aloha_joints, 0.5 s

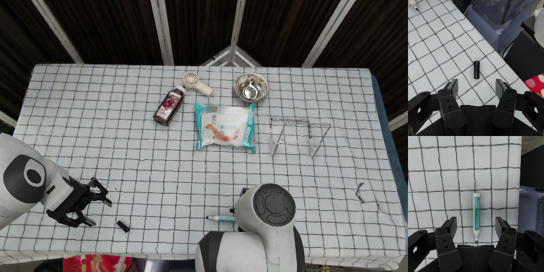R joints -4 -23 28 -172 22 149 50, 291 -155 115, 0 0 -100, -100 3 0, 56. L joints -8 -4 23 -156 -23 124 113, 288 256 101, -31 -45 -84, -82 57 0, 56. Camera 240 -38 856, 37 0 -93, 4 -100 1
[-0.141, -0.068, 0.406, -2.728, -0.407, 2.165, 1.964, 0.66, -0.064, -0.408, 0.489, -3.004, 0.376, 2.607, 0.880, 0.66]

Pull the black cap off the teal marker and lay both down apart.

done
